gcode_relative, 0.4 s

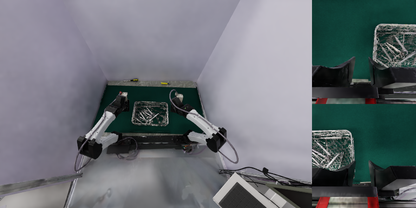R 243 -195 174, 66 -5 -75, -8 -100 0, 41. L 261 249 167, 67 0 -75, -2 -100 -2, 41. Camera -173 5 965, 51 -3 -86, -2 -100 3

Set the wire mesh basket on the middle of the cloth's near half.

T1 G91 G1 X0.4 Y-0.2 Z-0.3 A-0.1 B0.3 C0.3 S41.6
T2 G91 G1 X0.0 Y0.0 Z0.5 A0.0 B0.0 C0.0 S41.9
